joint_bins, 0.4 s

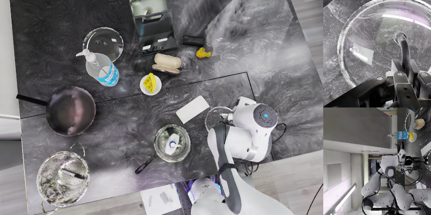R joints -29 -25 7 -156 3 132 -36, 346 -148 106, 0 -1 -100, -16 99 -1, 10. Camera 364 145 935, 15 -2 -99, -23 -97 -2

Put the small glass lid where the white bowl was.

128 129 128 128 128 128 128 1
